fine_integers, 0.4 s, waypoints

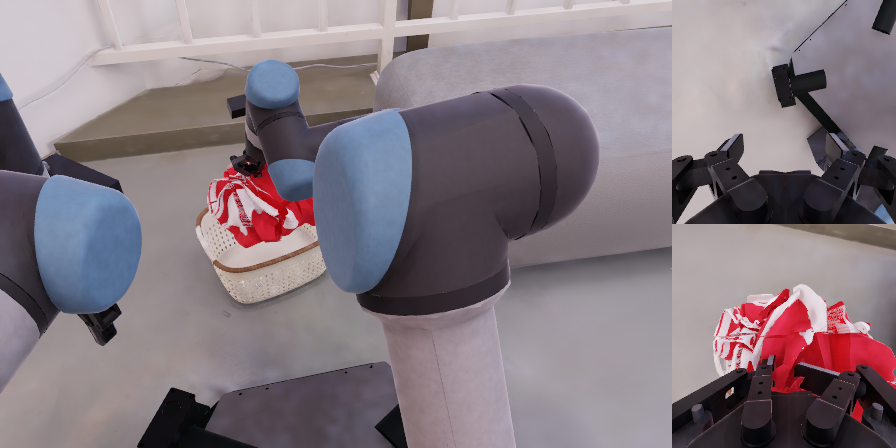R 735 17 329, 44 8 -89, 23 -97 2, 19. L 324 252 491, -4 0 -100, -67 -75 2, 85. Camera -55 41 965, 69 -14 -71, -20 -98 0
73548,1721,32939,-30089,-3539,-7150,1915,32381,25198,49112,29243,-11167,-527,8498

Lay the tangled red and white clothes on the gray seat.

72536,-2193,45945,-29765,-2869,-8369,0,32377,25199,49103,29242,-11167,-530,8499
